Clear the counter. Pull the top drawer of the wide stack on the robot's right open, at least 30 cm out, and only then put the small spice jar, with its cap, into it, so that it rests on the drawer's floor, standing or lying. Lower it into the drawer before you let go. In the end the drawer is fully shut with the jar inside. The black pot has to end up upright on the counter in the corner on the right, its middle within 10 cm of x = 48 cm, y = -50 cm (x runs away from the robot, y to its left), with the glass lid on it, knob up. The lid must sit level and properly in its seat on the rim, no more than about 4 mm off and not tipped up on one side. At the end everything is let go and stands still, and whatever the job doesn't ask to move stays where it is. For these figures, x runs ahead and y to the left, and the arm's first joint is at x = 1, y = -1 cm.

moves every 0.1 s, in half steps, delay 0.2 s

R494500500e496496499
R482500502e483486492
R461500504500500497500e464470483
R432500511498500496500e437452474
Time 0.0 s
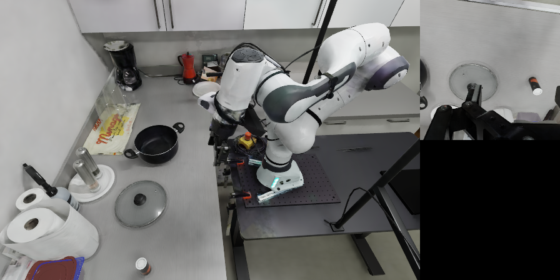C546 R502641363478598496518500402084e626579413

R399500518498498493500e405434461
R367506529498498490500e371420454
R340516543500500489500e340414450
R318532558498500487500e311416454
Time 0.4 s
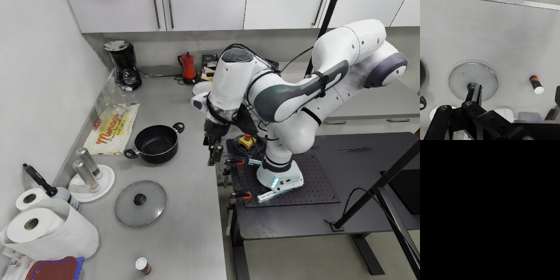C546 R495642364480598495517499402084e621575411

R302550576499502486500e288426459
R293570597499504486500e270442469
R291592617501504487500e259462481
R296612638504504487500e255484497
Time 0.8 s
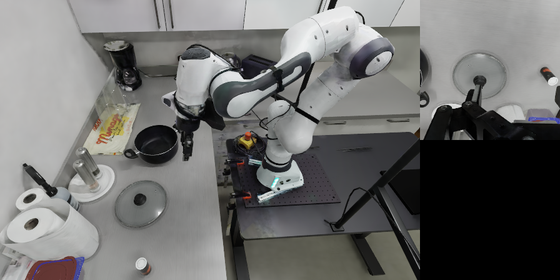C546 R474646373485599494516496401084e599565405

R350586601502502491500e318498503
R361596612502502491500e322514513
R369606624504504493500e328530521
R372624654507504493500e324544531
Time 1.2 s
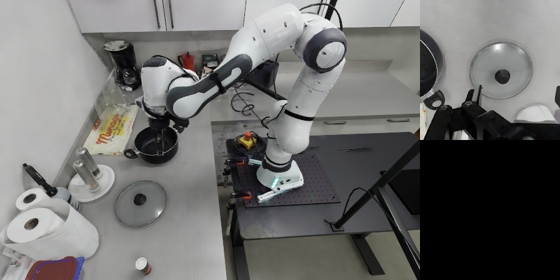C546 R450662391492599494512495401084e570562404

R381644670507504493500e323558538
R396652671508502491500e330568545
R414644655507502493500e352574548
R431624630507500495500e379570543
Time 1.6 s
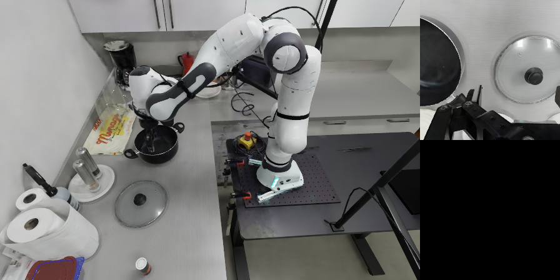C546 R436680413496600496508496400084e548566408

R446594603506500497500e409560536
R459558571506498500500e440542524
R468524541e467524513
R475502521504496504500
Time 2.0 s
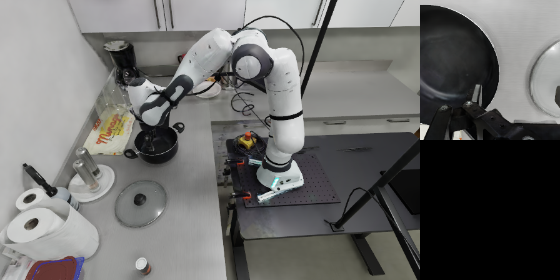C546 R429700432501600498506498400084e531575414

R479490511504496504500
R483488509
R486490509
R488492508
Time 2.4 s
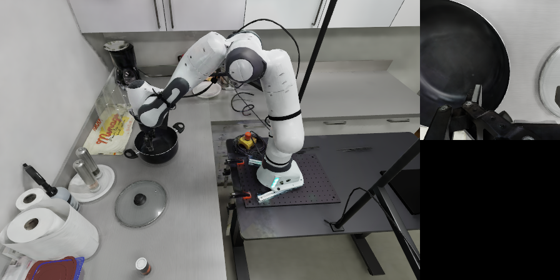C546 R427703434501600498506498400084e527578415

R489494506
R493496505
R496498502
hold
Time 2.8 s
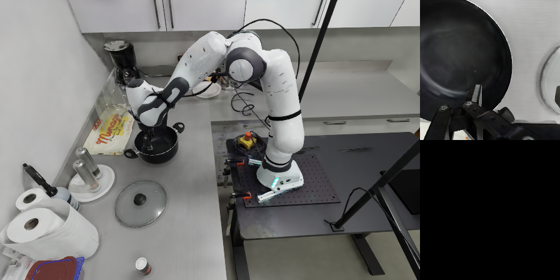C546 R426702435500600500507500400084e527578415

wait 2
R500522500500500500493
R500544500500500500493
R500572497500500500482
R501594496499502499488
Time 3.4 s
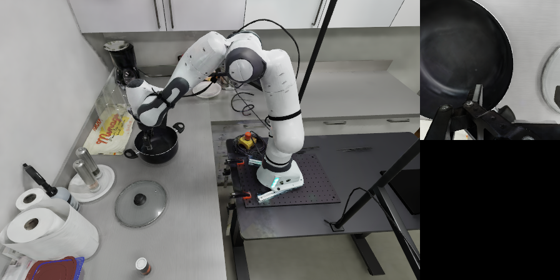C546 R425702435500600500507500400080e527578415

R504586496499502499490
R503588494499502499489
R503586494500502500490
R500578494500502500485
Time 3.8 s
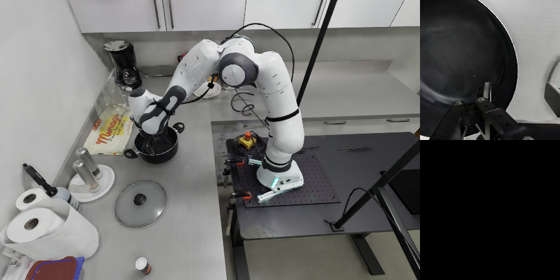C546 R425714435500600500508500400064e522583416

R498572493500502500494
R497556494500502500492
R496542496
R494524497500502500466
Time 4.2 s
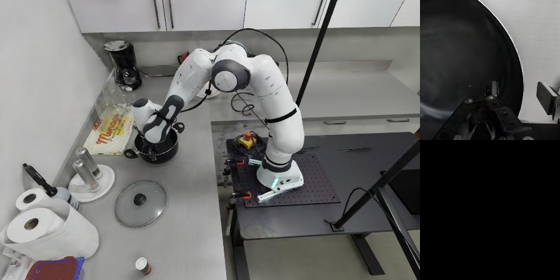C546 R426726435500600500508500400048e517588417

R496510499500502500469
R496502499500502500470
R497500500500502500480
R499500499500502500489
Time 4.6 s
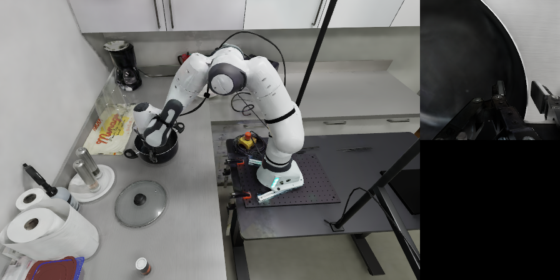C546 R426730435500600500508500400030e514590417

hold
hold
hold
hold
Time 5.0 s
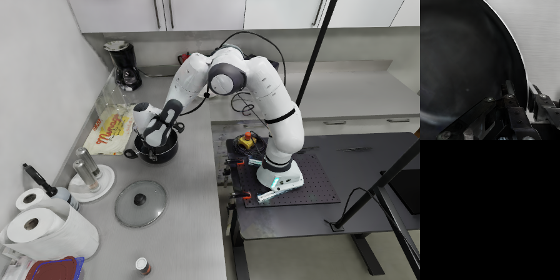C546 R425730435500600500508500400014e514590417

hold
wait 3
R500500500500502500486
R500500500500500500486
R500500500500500500488
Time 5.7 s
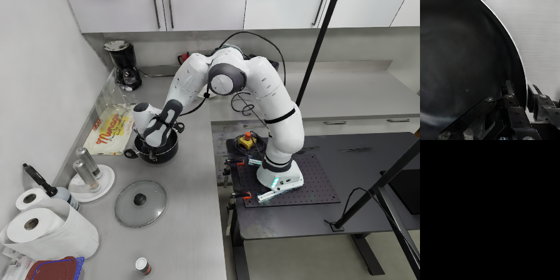C546 R425730434500600500507500400013e514590417

hold
hold
hold
hold
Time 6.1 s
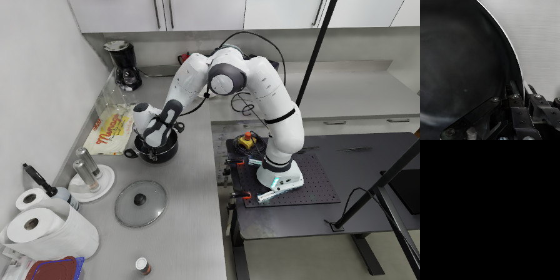C546 R425730434500600500507500400004e514590417

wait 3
R500476503
R500454503
R500422503
R501390501
R504398498
R507414495
R510434495
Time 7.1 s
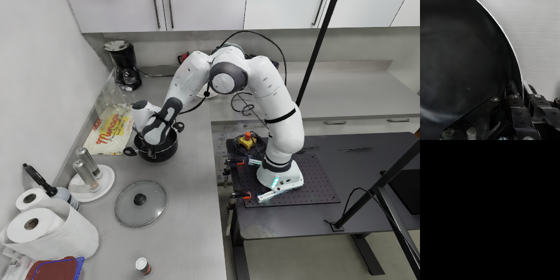C546 R424726435500600500507500400004e516589417

R511452494
R513460495
R510462495
R510468495
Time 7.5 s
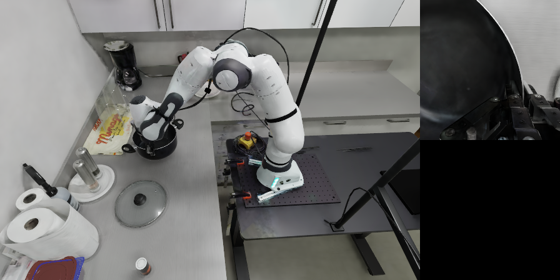C546 R424720435500600500507500400004e518586416

R507478495
R507492495
R504502498
R500508500
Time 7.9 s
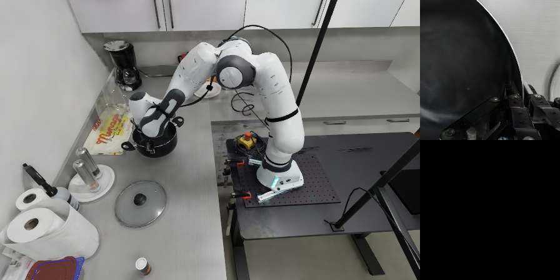C546 R425716435500600500507500400004e521584416

R496508502
R493506502
R490504502
R490504502
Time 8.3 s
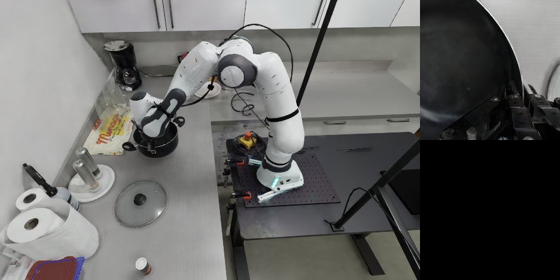C546 R426716434501600500507500400004e521583416

R498504528
R508504553
R517504581
R524504601
R528504608
R521504580
R523504573
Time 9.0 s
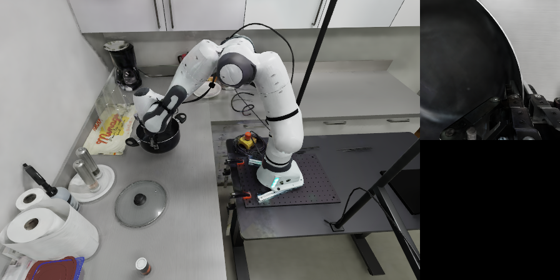C546 R429716444501600501507500400004e522583419

R523504570
R524504577
R520504567
R521502574
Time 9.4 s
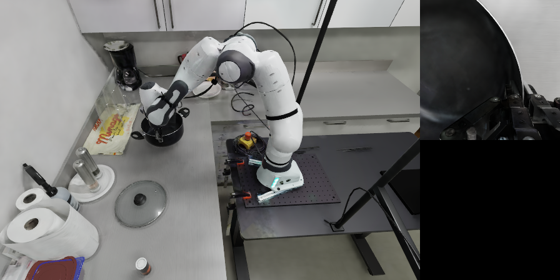C546 R433716456501600501507501400004e523583423

R521502580
R523502587
R516502574
R514502579
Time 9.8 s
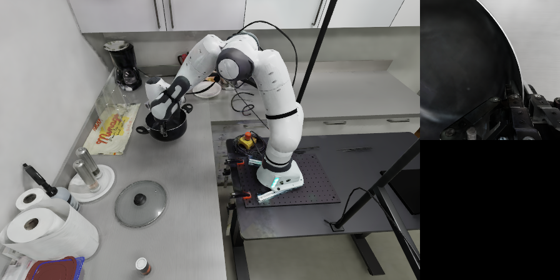C546 R437716467501600501507501400004e525583427

R512502582
R512504590
R512522590
R512542584
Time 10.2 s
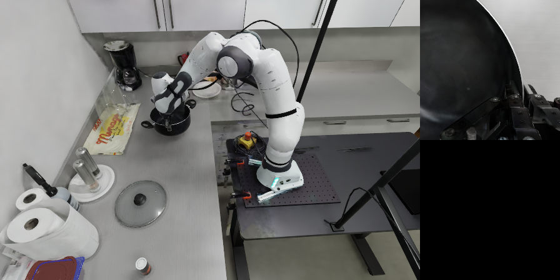C546 R442716479501600501507501400004e526583430

R504558558
R493570534
R481564518
R476556511
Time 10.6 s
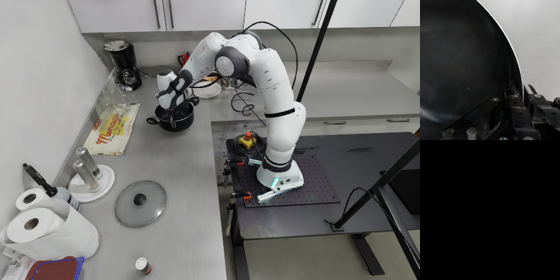C546 R446720489502600500507500400004e525586435

R475544509500500506496
R475534509500500506496
R476522511500500506540
R480518506500500506540
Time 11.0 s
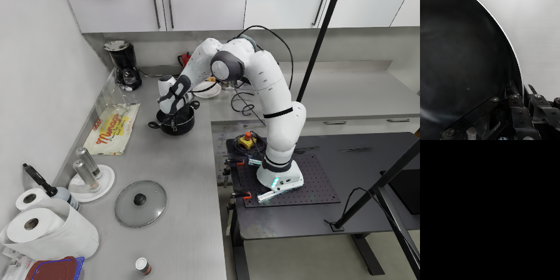C546 R446727490503600500507500400004e522590437

R483518506499502504540
R493524502497502503536
R499530499496502502527
R501532496496502502518
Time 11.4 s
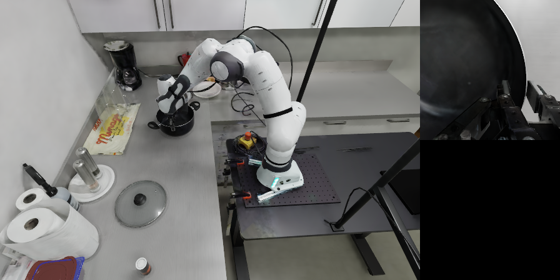C546 R444726491501600501508501400027e522591437

R501530496497500500509
R500528497
R500528497
R499524499
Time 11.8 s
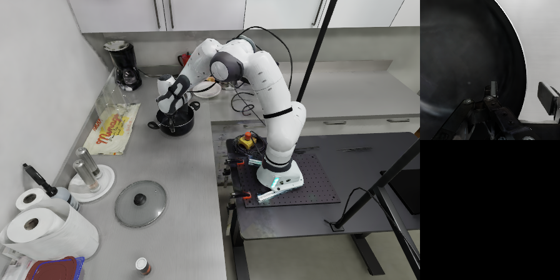C546 R444726491500600501507501400050e522591437

R499518499
R497508500
R496500502
R496496502
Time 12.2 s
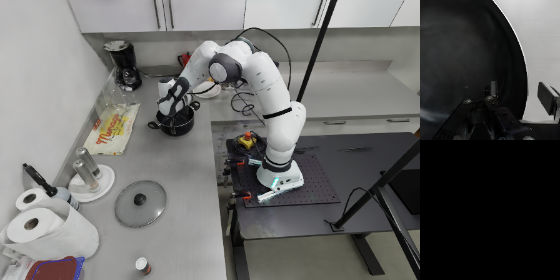C546 R444730490501600500507500400050e521592438

R497468500499500501506
R500444500499500501506
R504402498499500499518
R511364494497500497514
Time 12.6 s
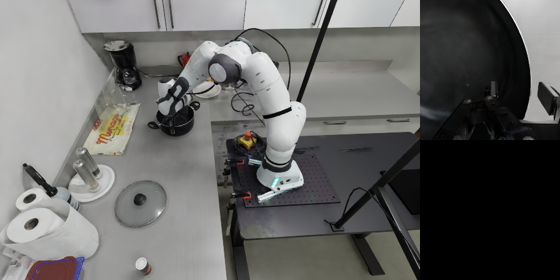C546 R443729491499600501507501400052e521592438

R517334488496500496524
R522320488497500494516
R528366488497500494509
R531420487500500494500
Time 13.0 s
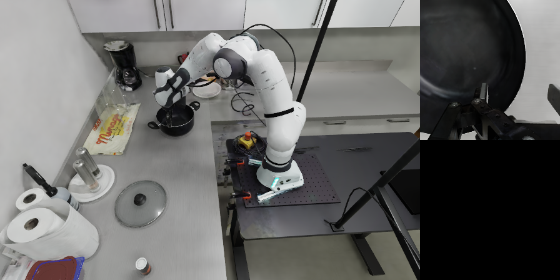C546 R440713492498600500507501400075e525587436

R532470489498502493500
R534500490500502492500
R534506490500502492500
R529504492500502492500
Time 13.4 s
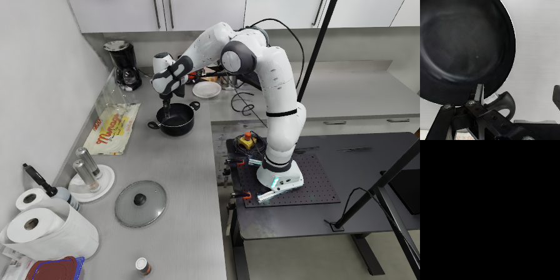C546 R440699492496600500507500400080e531581432

R524498495501500493500
R518494498
R511490500
R506490497
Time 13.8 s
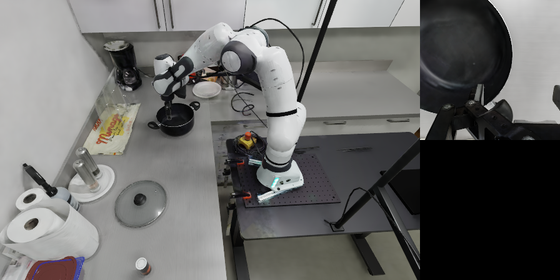C546 R443701491499600499508499400080e531580432

R503492497
R501496496
hold
hold
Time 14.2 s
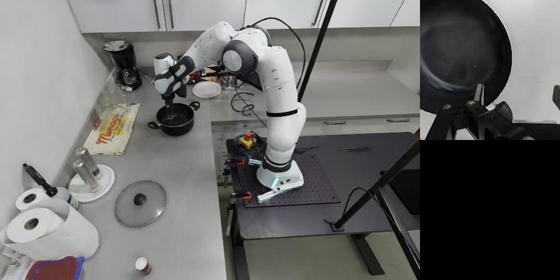C546 R444700491500600500507500400080e532580432

hold
R497502503
R497502503
R497502503
R496502502
R496502502
R496502502
R496502502
R496502502
R496502502
R496502502
R481506482e493504496
R442516422e475510480
R392532334500498500500e452518455
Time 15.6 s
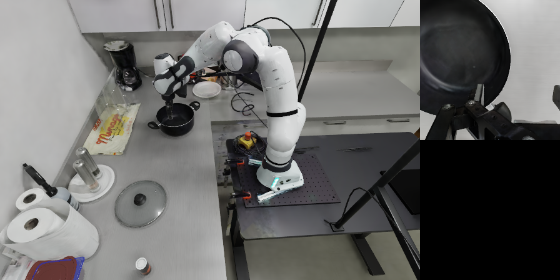C546 R444700490501600500507500400080e531579431

R350550233500494500500e429530423
R374544280e440528439
R375556229501494501500e433536419
R393562194503496503500e435540405
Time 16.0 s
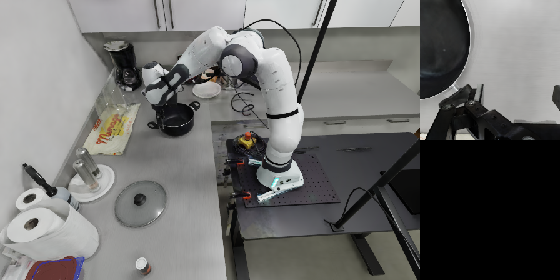C546 R431703466501600499509499400080e527581424

R422548272e452534428
R436554228502498504500e453538410
R460554223500498503500e461538404
R472540300e472532430
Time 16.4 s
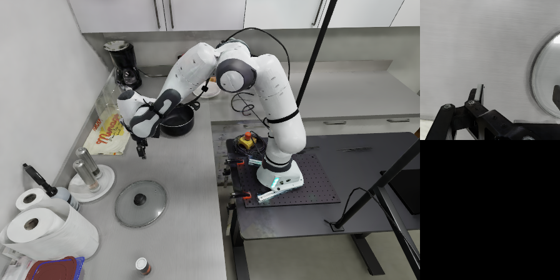C546 R418710421501600500513500401080e519585410

R484538308e476530432
R489530367500500503500e483526454
R487520425e486520476
R485512469
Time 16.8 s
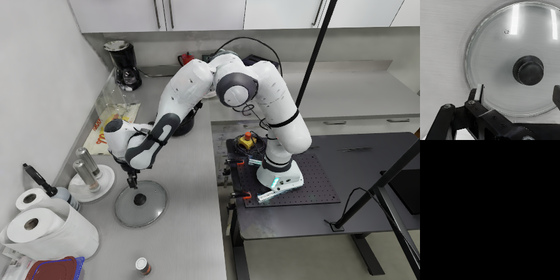C546 R416716386501600500515500401080e516588398

R483508498
R482504508
R483506506
R485506505
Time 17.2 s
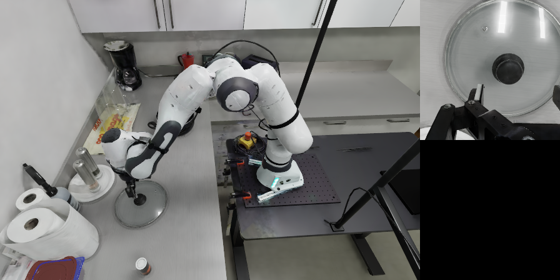C546 R416717378501600501515500401080e515589395

R487506502
R493506499
R496504496
R500500494
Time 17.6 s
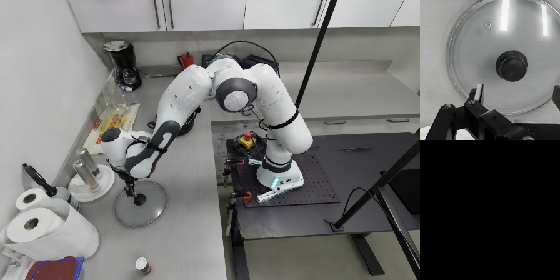C546 R415718380500600501514501401080e514590395

R501498496
hold
hold
hold
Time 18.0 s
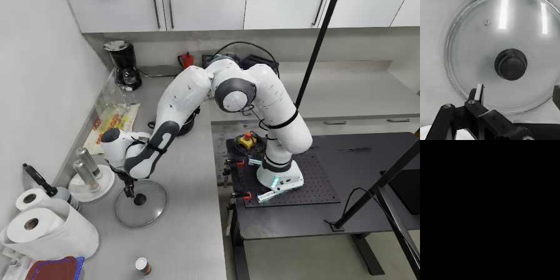C546 R414718379500600500514500401080e514591395

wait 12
R503520500
R503540500
R504568498
R503594497
R500600497500500500494
R497596497500500500494
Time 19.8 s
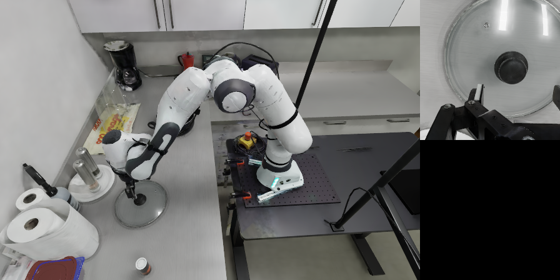C546 R415722379500600500514500401080e513592395

R494576497499500501494
R489556498
R486534498500500503481
R484520496500500503482
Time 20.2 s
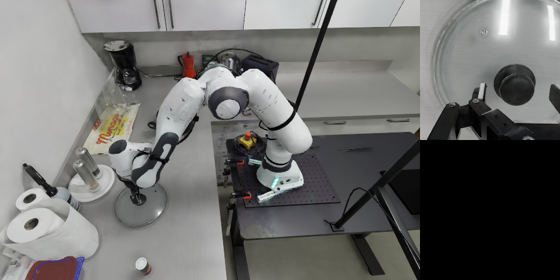C546 R417734379501600500514500401073e509597395

R484514496499500501484
R486512498500500500494
R486512498
R487514499
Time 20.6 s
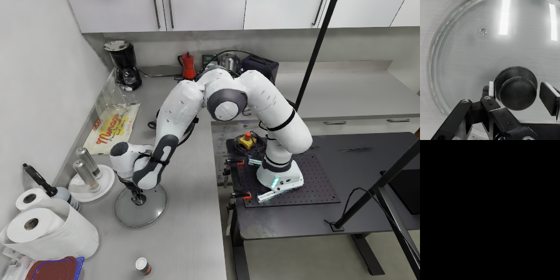C546 R417736379500600500515500401054e508598394

R489514500
R492512500
R494506500
hold
